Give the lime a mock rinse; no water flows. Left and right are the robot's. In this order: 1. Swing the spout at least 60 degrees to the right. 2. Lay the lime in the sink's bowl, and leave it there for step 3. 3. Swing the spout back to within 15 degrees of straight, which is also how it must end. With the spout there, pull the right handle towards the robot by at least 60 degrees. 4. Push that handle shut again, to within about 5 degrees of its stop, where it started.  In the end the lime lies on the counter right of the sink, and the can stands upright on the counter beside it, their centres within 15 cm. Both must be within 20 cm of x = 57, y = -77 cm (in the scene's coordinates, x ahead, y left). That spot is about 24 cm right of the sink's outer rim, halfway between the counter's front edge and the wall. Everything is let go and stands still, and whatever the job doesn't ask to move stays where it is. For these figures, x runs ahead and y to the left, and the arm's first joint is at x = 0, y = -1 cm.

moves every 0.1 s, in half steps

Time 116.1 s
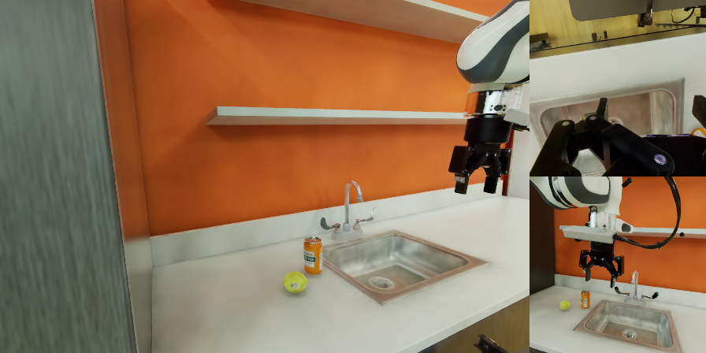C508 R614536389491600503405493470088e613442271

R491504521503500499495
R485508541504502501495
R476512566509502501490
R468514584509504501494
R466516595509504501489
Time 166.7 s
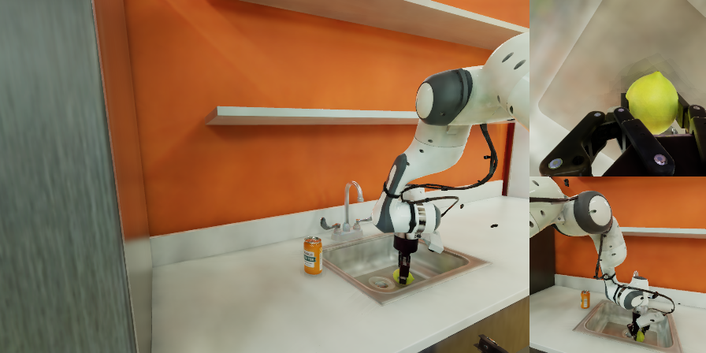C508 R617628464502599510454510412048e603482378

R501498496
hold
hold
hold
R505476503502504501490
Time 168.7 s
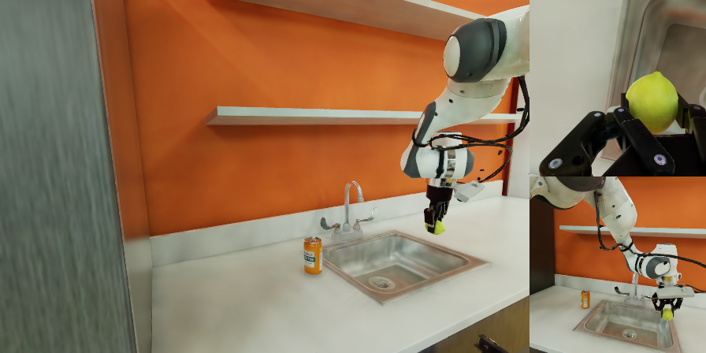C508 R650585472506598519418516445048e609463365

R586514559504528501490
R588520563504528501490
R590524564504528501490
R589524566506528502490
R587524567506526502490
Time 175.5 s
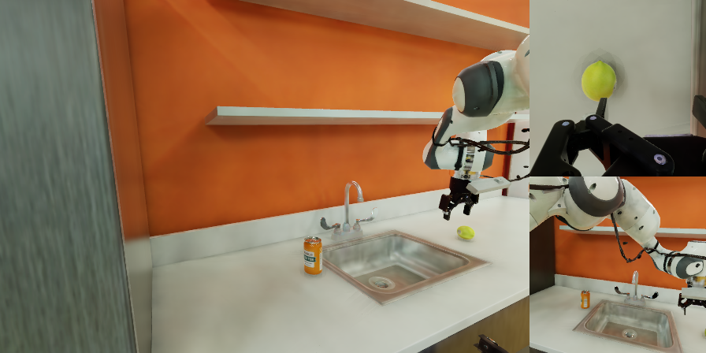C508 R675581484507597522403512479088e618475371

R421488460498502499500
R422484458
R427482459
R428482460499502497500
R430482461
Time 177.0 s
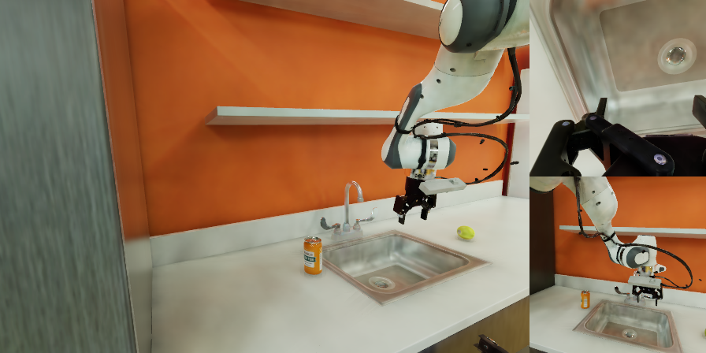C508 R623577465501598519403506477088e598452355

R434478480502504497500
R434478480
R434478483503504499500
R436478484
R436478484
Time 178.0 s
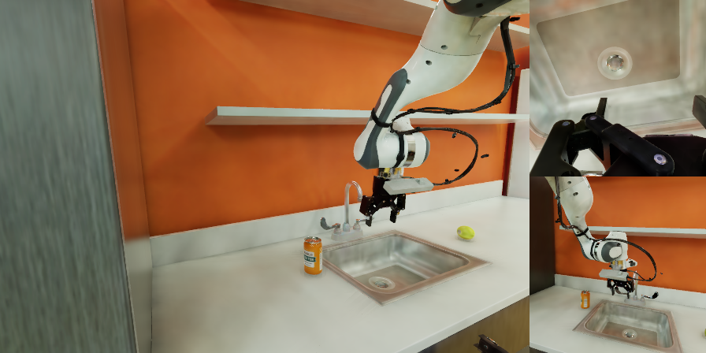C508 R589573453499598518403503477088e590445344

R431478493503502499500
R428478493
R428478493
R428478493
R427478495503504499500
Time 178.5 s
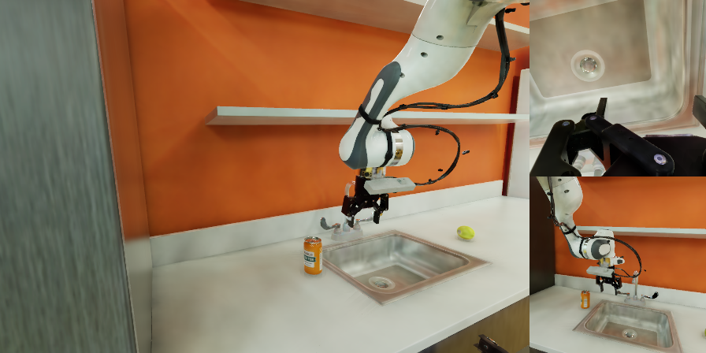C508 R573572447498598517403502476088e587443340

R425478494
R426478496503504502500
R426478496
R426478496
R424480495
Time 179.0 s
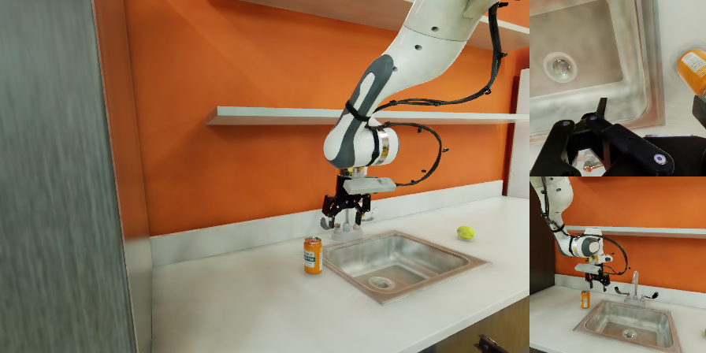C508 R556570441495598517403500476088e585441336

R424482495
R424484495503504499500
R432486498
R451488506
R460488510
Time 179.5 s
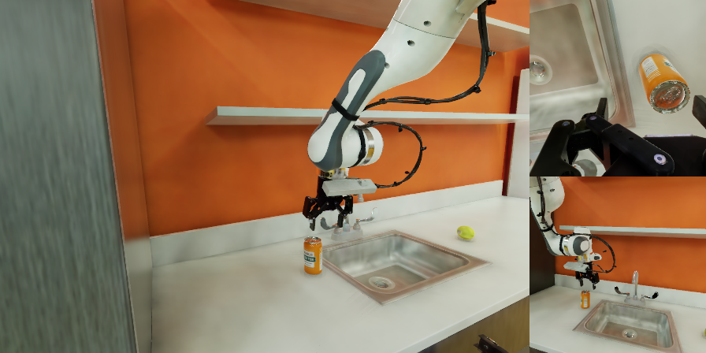C508 R541569436494598518403499476088e582441334

R470490513
R473490516
R475490517
R481490521
R483492522
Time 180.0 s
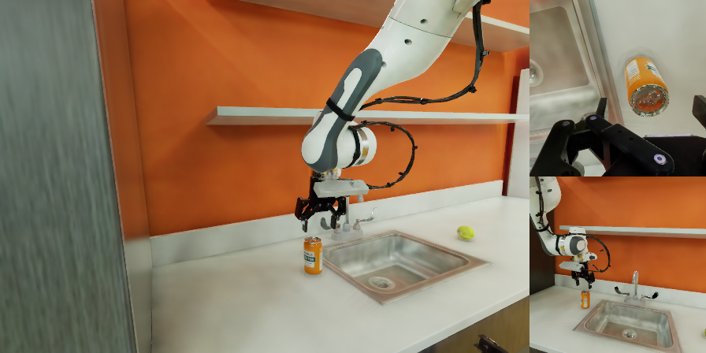C508 R535569434494598518403499476088e581441334

R486492524
R486492524
R483492525
R485492526
R488492528
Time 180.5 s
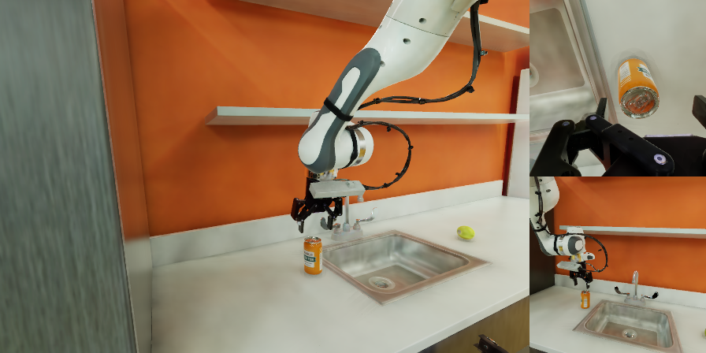C508 R533569432494598518403499476088e580441333

R495492530
R498492532
R500492533
R500492533
R500492533
R501494532
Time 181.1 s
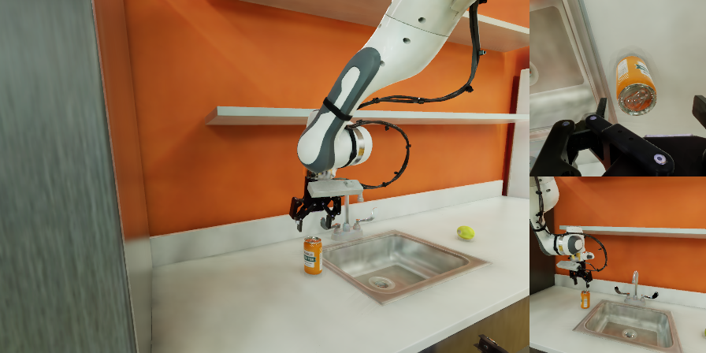C508 R532568433495598519403499477088e580441333

R501498527
R504504519
R504506512
R503506507
hold
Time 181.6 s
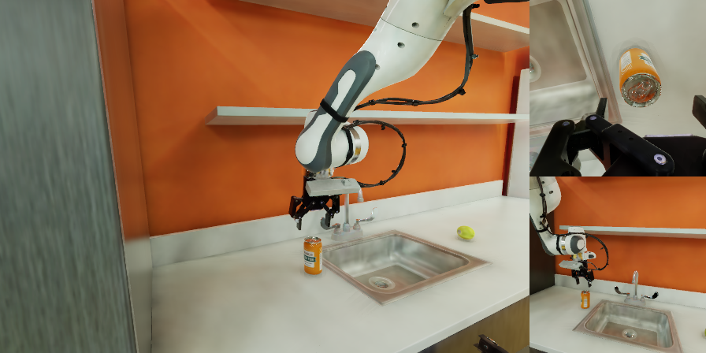C508 R532569436496598519402500478088e579442335

hold
R501498496
R501496496
R501496496
R501496496
R501496496
R501496496
R501498496
R501498496
R501512498
R499530502
R498548506
R499562509
R496562514
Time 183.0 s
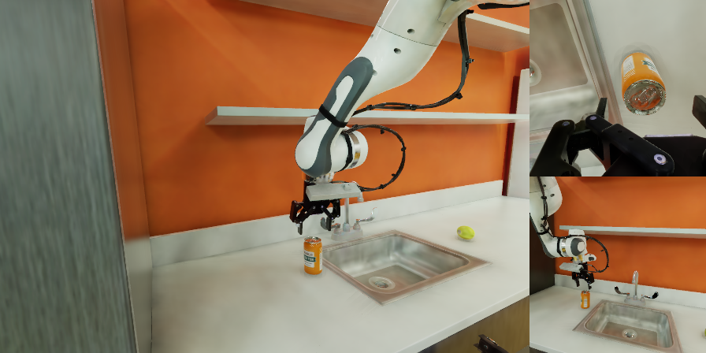C508 R533573436497598517402501478088e577444337

R493560517
R491552518
R490542519
R488536521
R488528521
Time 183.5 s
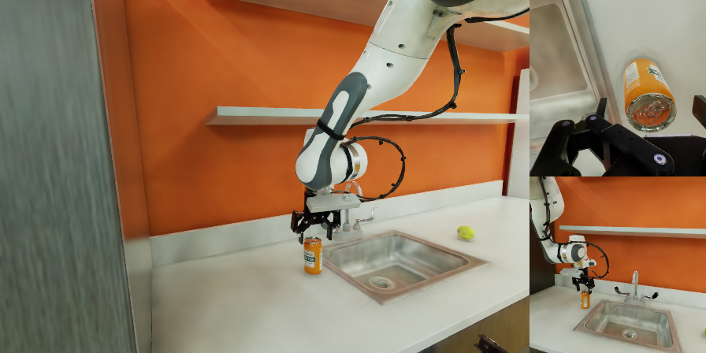C508 R533580436498598517402502478088e575446341

R488528521
R487528520
R487530520
R487528520
R488524518
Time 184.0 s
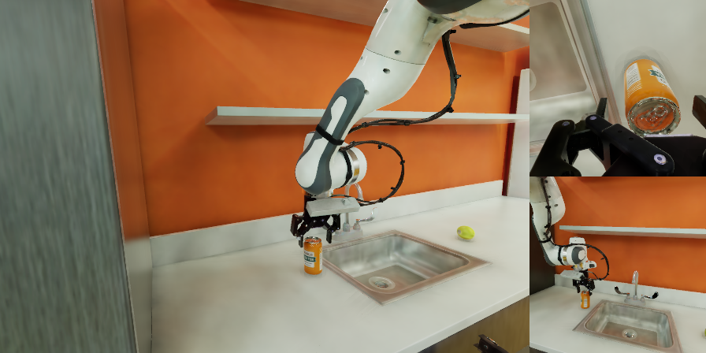C508 R533582437498598517403502478088e574447343

R488518518501500506500
R488514518501500506500
R489512517503500507500
R490512515
R491512513
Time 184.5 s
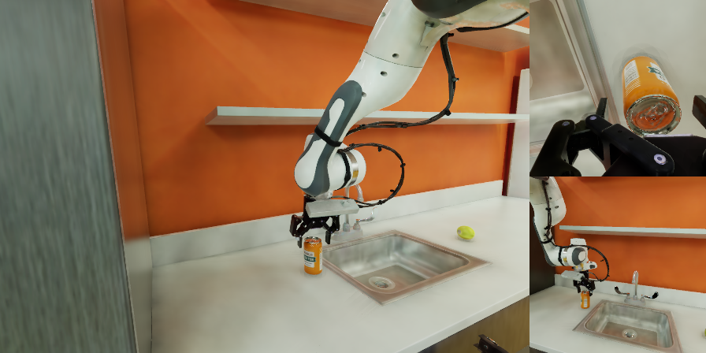C508 R532583438496598518402500479088e574448344

R494510508
R496506507
R498502503
hold
hold
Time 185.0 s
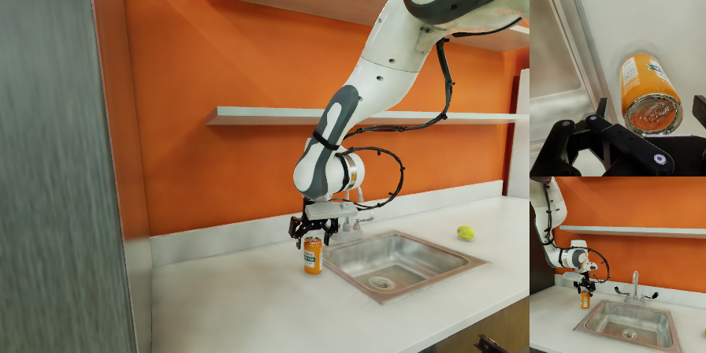C508 R532585440495598518402500478088e573449345

R501496498
R501498496
R501498496
R501498496
R502498497
R502498497
R502498497
R502498497498500499460
R502498497498500499460
R502498497498500499460
R502498497498500499460
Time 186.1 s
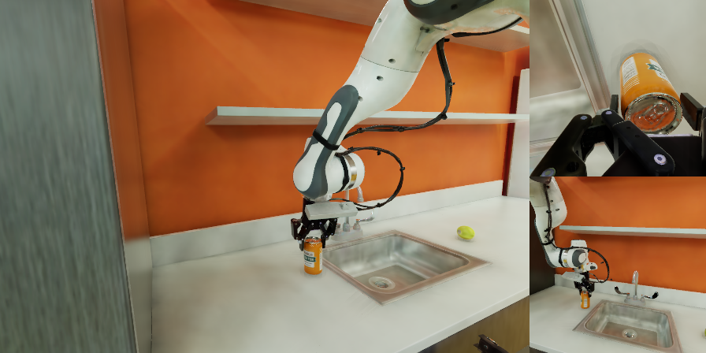C508 R532585440495598518402500478062e573449345

R502498497498500499460
R502498497498500499460
R502498497498500499460
R502498497498500499460
R502498497
R502498497
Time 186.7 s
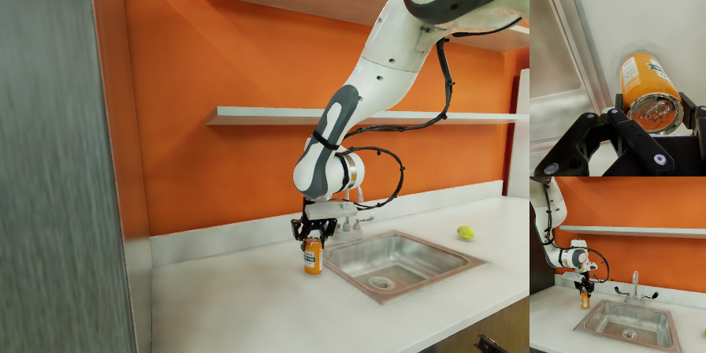C508 R532585439495598518402500478058e573449345

hold
hold
R506476502500502500490
R512454503502506501490
R536432511503510499490
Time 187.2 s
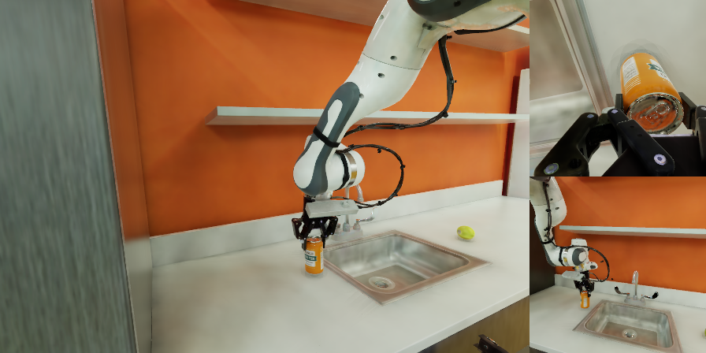C508 R533583439496598517402500479058e574448344

R558418517503516499490
R580432517503518499490
R590452516503518499490
R597474513503516499490
R596488511503514499490
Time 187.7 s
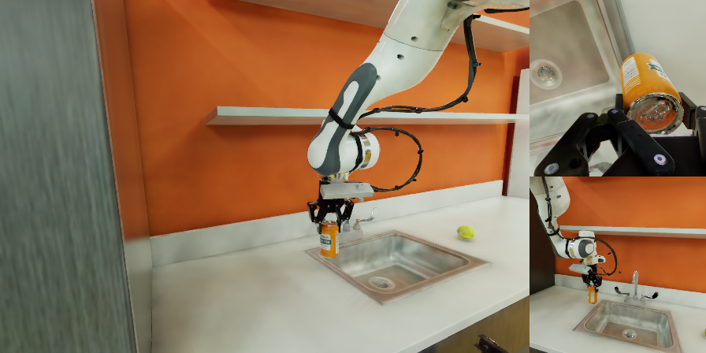C508 R547573443498598517401500489058e580444340

R595494512503512499490
R591492515503512499490
R590490516504510501490
R589488518503510502490
R589488518503510502490
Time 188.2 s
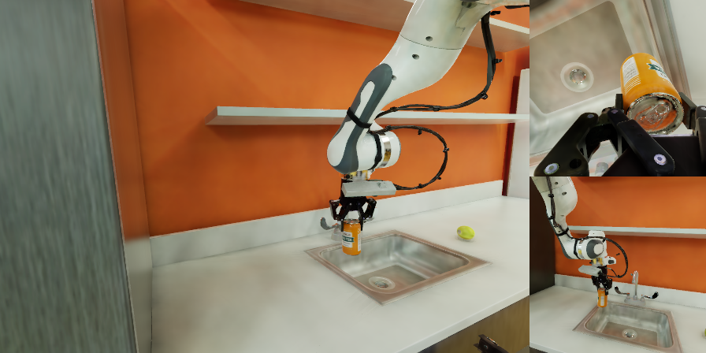C508 R566573446500599517400501496058e585443340

R589488518505512503490
R589488518503512502490
R587488517503512502490
R586488518503512502490
R586488518503510502490
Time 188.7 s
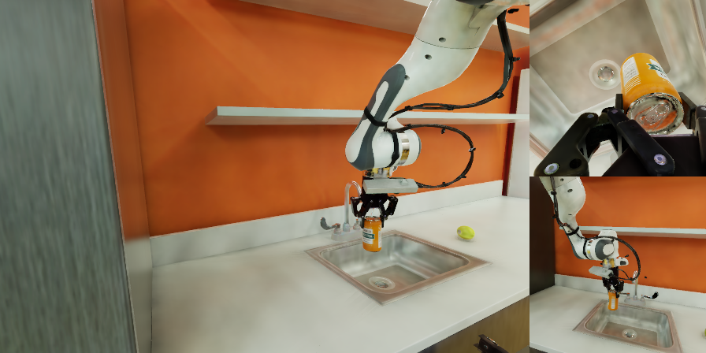C508 R583572449501599517400501505058e589443341

R587488521503510502490
R587488524503512502490
R588486527504512501490
R588486530504512501490
R589488532503512499490
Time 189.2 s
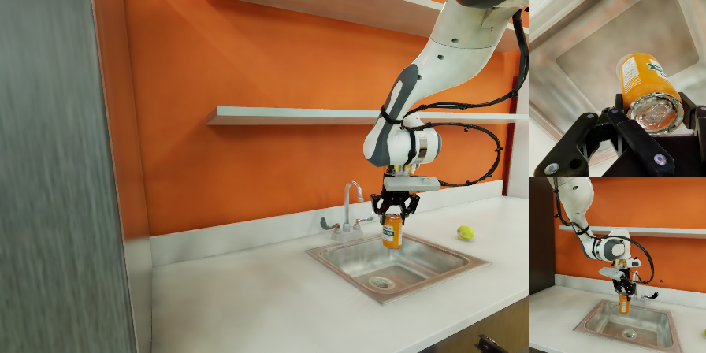C508 R601571450502598517401500512058e593443341

R589490535503512499490
R590492538503512499490
R592496542503510499490
R594500543503510499490
R596502544501512498490
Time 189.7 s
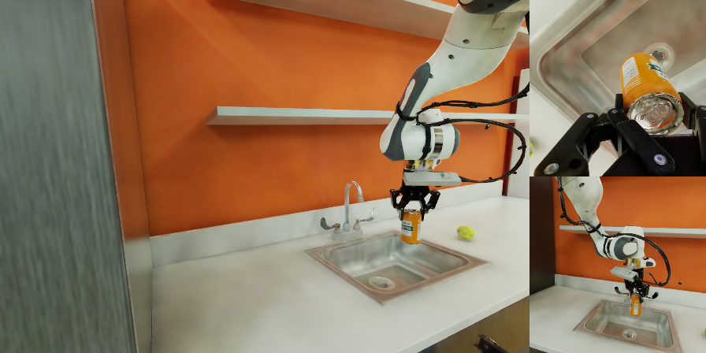C508 R617569453503598518402499520058e596444343

R596502544501512498490
R597502545501512498490
R596502547502512497490
R599504546502512497490
R599504546502512497490
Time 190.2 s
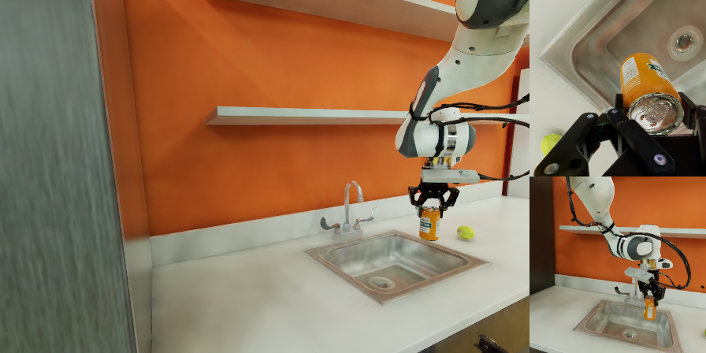C508 R635568456504598517404499528058e600446347

R599504546501512498490
R599504546501512498490
R601502547502510497490
R601504547502510497490
R601504547502512497490
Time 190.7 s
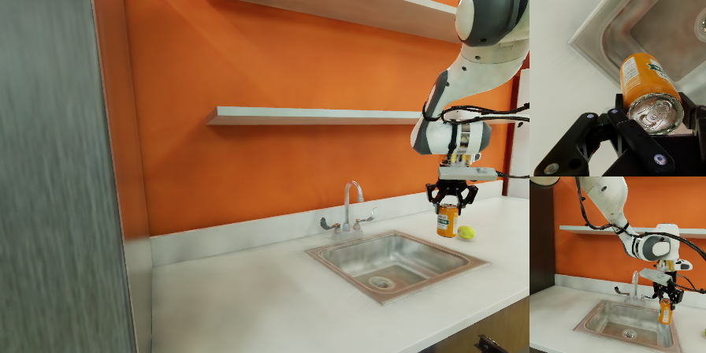C508 R652567460505598517406499535058e604450352

R601504547502512497490
R603504547502512497490
R603504547502510497490
R605506548502510497490
R605506548502512497490
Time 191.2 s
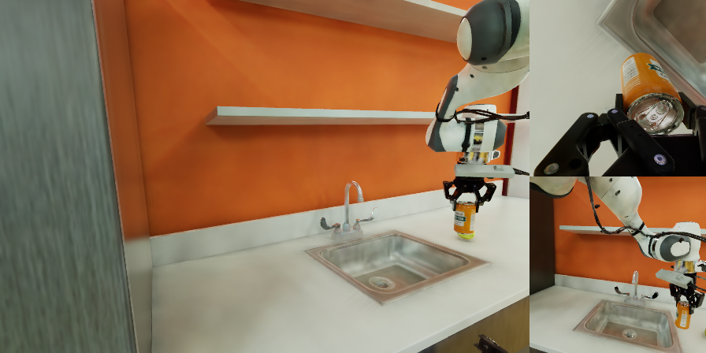C508 R669566463506598516409499542058e610455358

R605506548502512497490
R604506549501512496490
R604508549501510496490
R604508549501510496490
R606508551502512497490
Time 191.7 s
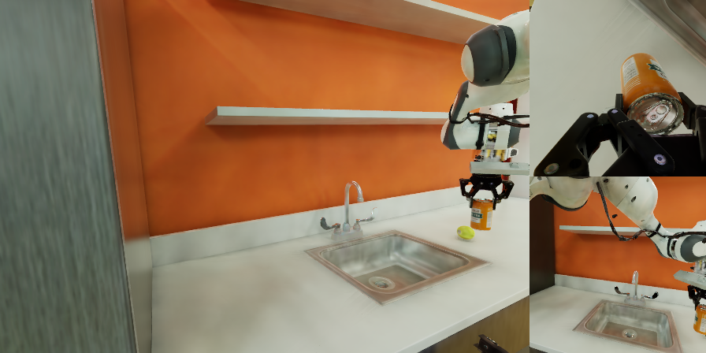C508 R686566466508599515413499549058e617463363

R607510549502512497490
R607510549502512497490
R604524549501510496490
R601536550501510496490
R582560550501508496490
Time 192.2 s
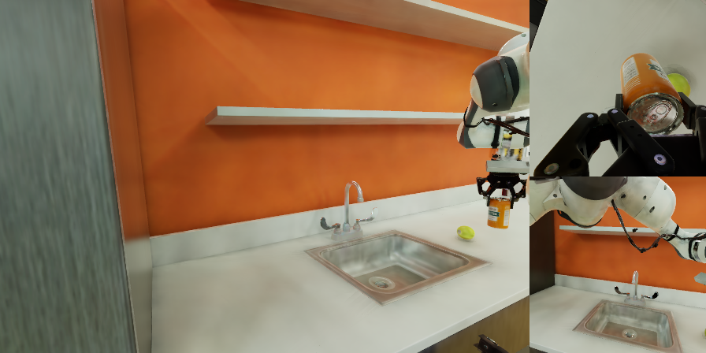C508 R704566469508599514416499554058e625474368

R565574547502506497490
R543572543502504497490
R530566539
R522554536
R517544533505502496490
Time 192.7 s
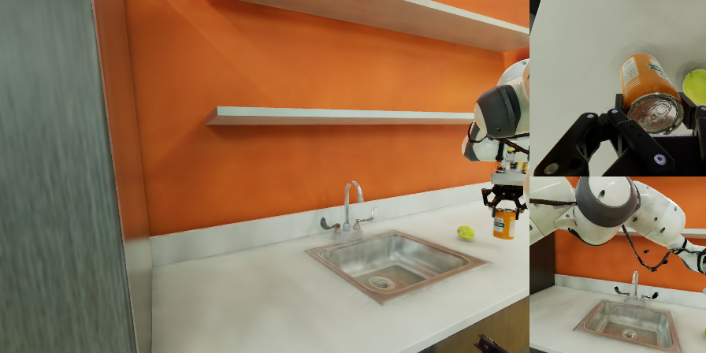C508 R711577471509599513417500555058e631485372

R516538530505504496490
R515530529505504496490
R513528528505504496490
R511528527505504496490
R510530525505504496490
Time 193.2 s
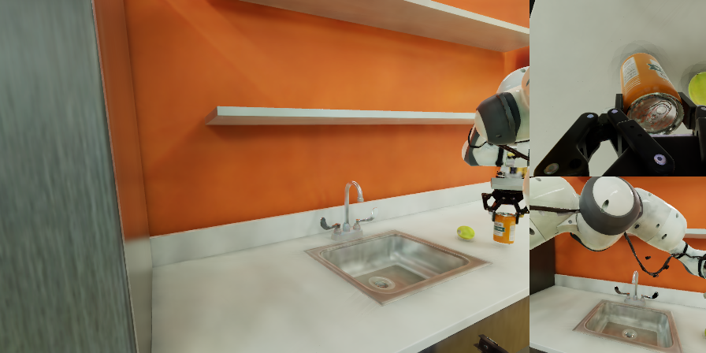C508 R711581471508599513417500555058e632488372

R510532525507504497490
R510528525508504496490
R511522527508504496490
R513516528506502494490
R511514527506502494490
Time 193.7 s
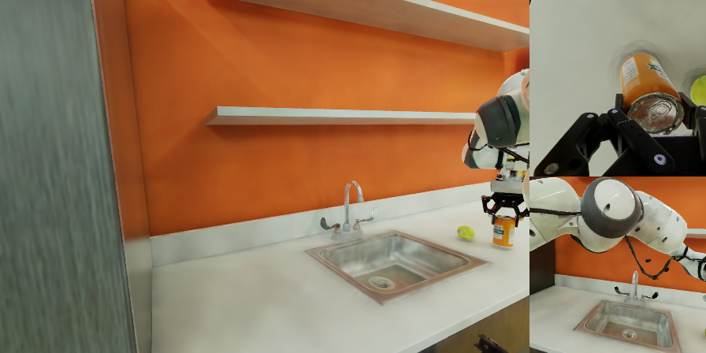C508 R711584471508599513417500555058e632490373

R511512527506502494490
R511514527506502494490
R509512523506504494490
R508510517505504496490
R505506511
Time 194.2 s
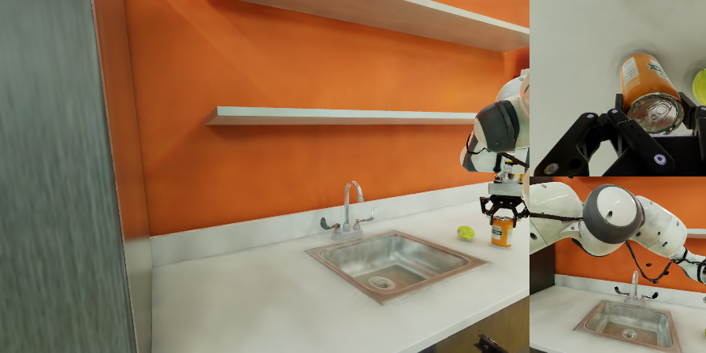C508 R712585474510598515417500556058e633492373

R502500504
hold
hold
hold
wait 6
R499498497499500502531
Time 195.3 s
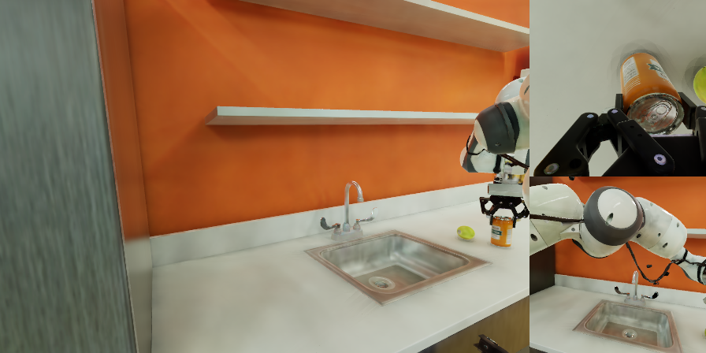C508 R713585475511598516418500557058e633493374

R499498497499500502531
R498498496499500502531
R498500496499500502523
R496502495499500502514
R496504495497500501506
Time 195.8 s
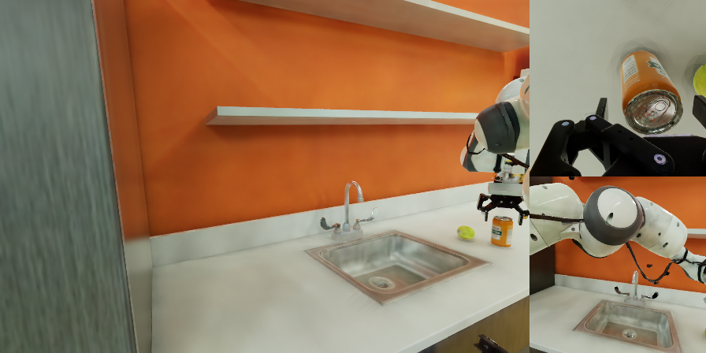C508 R713585475511598516418500557088e633493373

R496504495
R496504495
R496504495
R496504495
R497502498
R497502498
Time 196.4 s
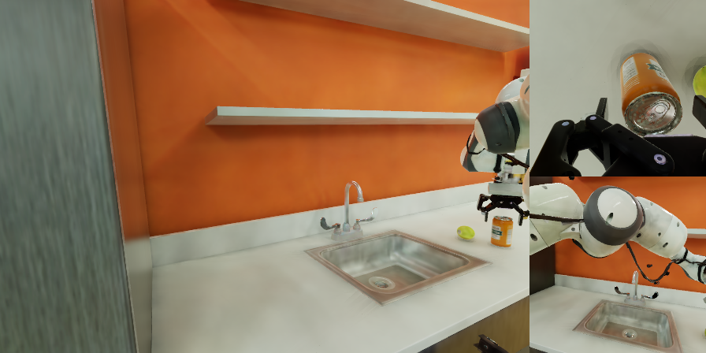C508 R713585475510598515418500557088e633492373

hold
R496480495
R496458492
R492428487
R490402479
R487398472
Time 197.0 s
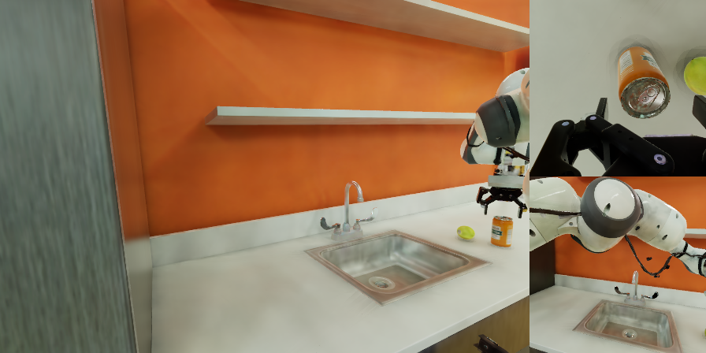C508 R712576475510598516417499557088e632488372

R487402470
R487424470
R489442473
R493468478
R495486482
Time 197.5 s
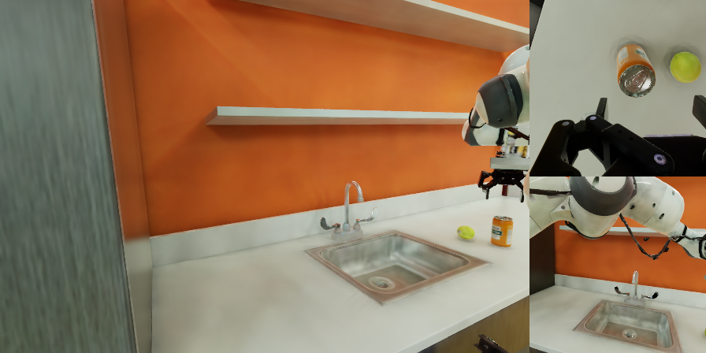C508 R710563473510598516418499557088e630480370

R498498484
R500502486
R500500488
R502496489
R502494494
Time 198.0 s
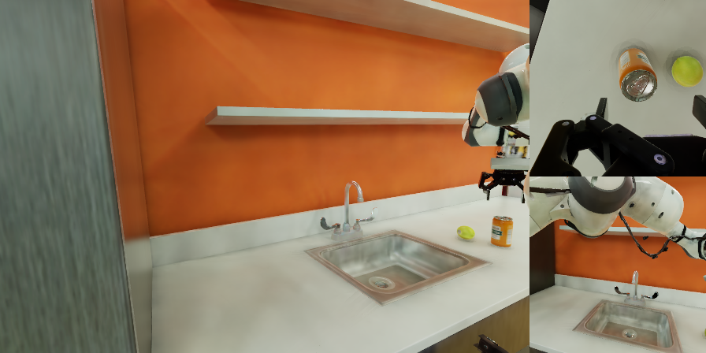C508 R710564472510598515418500557088e629479369

R502494497
R501496498
hold
hold
R502502504
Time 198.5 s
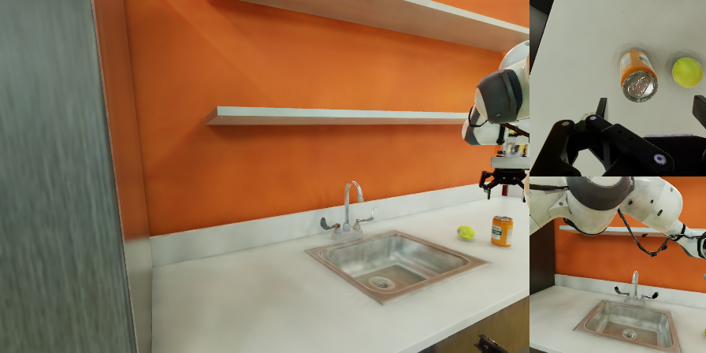C508 R710563471510598514418500557088e629478369

R504502505
R504502505
R502502504
R502502504
hold
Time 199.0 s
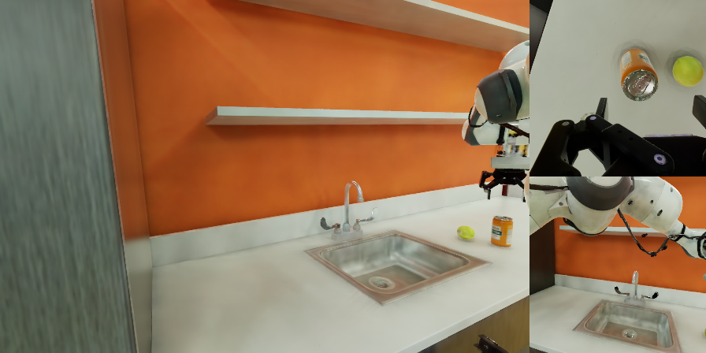C508 R710563471511598515418500557088e629478369

hold
hold
hold
hold
hold
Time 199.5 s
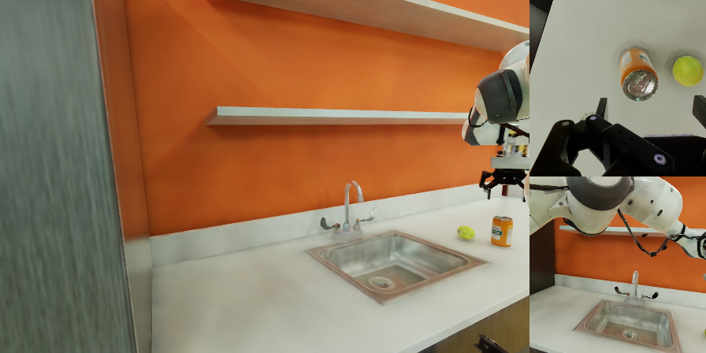C508 R710563471511598515418500557088e629478369

hold
hold
hold
hold
hold
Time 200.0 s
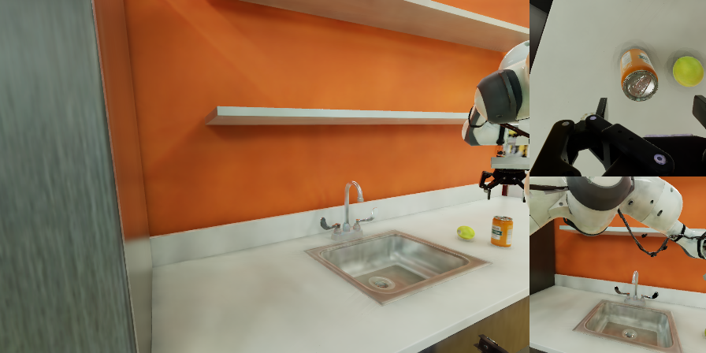C508 R710563471511598515418500557088e629478369

done
